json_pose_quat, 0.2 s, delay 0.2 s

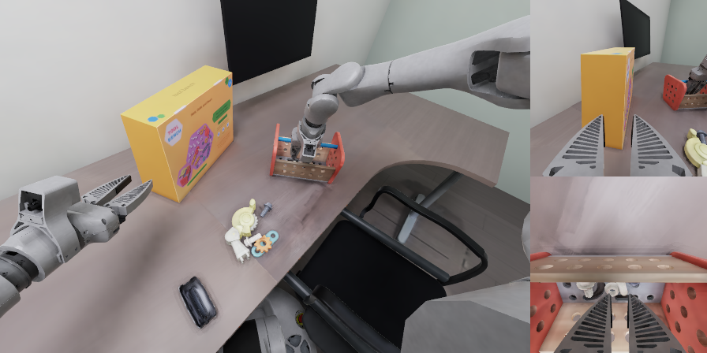R 623 -284 65, 34 -11 -94, 30 95 0, 27. L 417 211 216, 87 -34 -35, -37 -93 0, 46. Base. Head -12 48. Camera 48 11 625, 65 -19 -74, -19 -98 9
{"right": {"position": [0.623, -0.284, 0.065], "rotation": [0.178, 0.148, 0.972, -0.027], "gripper": 0.027}, "left": {"position": [0.417, 0.211, 0.216], "rotation": [0.106, 0.807, -0.154, 0.561], "gripper": 0.046}, "base": [0.000, 0.000, 0.000], "head": [-0.203, 0.843]}

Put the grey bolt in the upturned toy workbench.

{"right": {"position": [0.619, -0.283, 0.074], "rotation": [0.172, 0.138, 0.975, -0.029], "gripper": 0.028}, "left": {"rotation": [0.105, 0.807, -0.155, 0.561], "gripper": 0.048}, "head": [-0.203, 0.841]}
